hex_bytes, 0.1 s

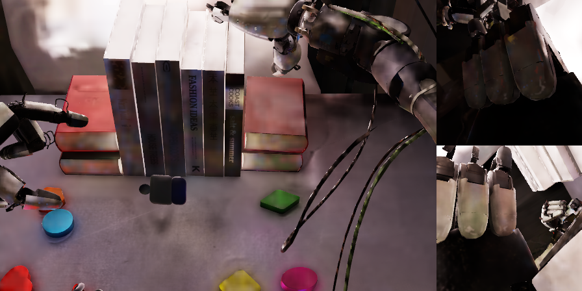R 50 526 760, -42 87 24, 76 49 -43, 98, tips 32 135 72, 36 9 81, 25 77 8, 41 75 -4, 54 73 -18. L -215 599 568, 97 5 -23, 23 -45 87, 96, tips 30 -133 79, 29 -9 84, 24 -73 13, 39 -71 1, 53 -71 -12. Camera 796, 0 71 71, 100 0 0

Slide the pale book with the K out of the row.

8507BD8137CC84E806000800800800800800800800800800800800800800800800800800800800800800000800800800800800800800800800800800800800800800
